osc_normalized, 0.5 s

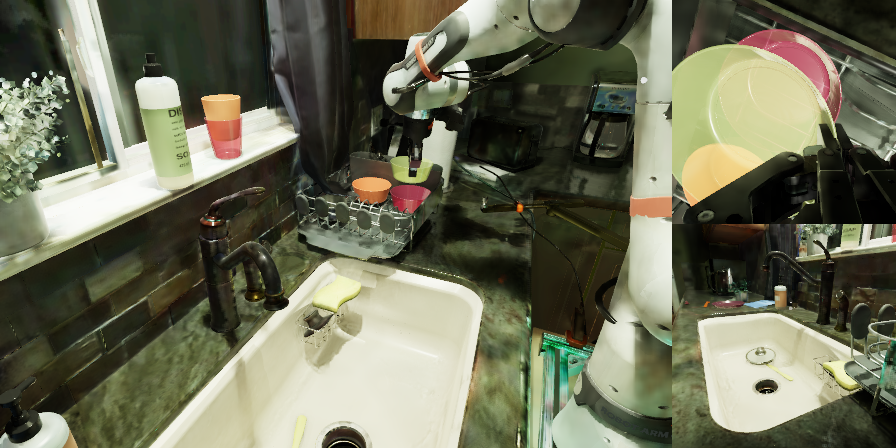R 472 -446 180, 8 -21 -97, -36 90 -23, 3. Camera 180 533 521, 42 -79 -45, -88 -47 0

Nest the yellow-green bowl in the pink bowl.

[-0.030, -0.002, -0.210, 0.000, 0.000, 0.000, 1.00]
